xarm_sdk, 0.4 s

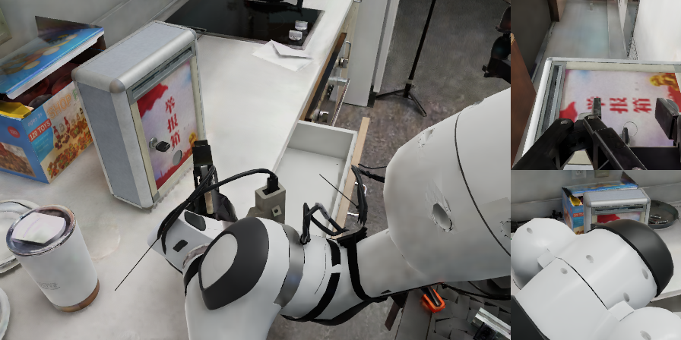R 666 147 345, 72 -70 0, -2 -2 -100, 56. Camera 290 518 808, 43 -59 -68, -81 -59 0
arm.set_servo_cartesian([665.9, 147.4, 345.1, -90.0, -1.5, -134.2])
arm.set_gripper_position(542)

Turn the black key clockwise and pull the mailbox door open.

arm.set_servo_cartesian([677.6, 162.6, 335.3, -90.3, -0.6, -131.6])
arm.set_gripper_position(535)
